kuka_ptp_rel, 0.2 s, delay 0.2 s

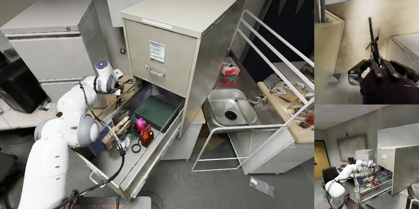R joints 0 58 -4 -59 2 137 2, 863 -34 181, 34 -3 -94, 8 100 0, 24. Camera 8 -340 1006, 66 1 -75, 0 -100 0

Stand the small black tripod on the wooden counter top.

PTP_REL {A1 0.06, A2 -0.15, A3 -0.07, A4 -0.27, A5 0.07, A6 0.12, A7 -0.01}
GRIP(0.1)
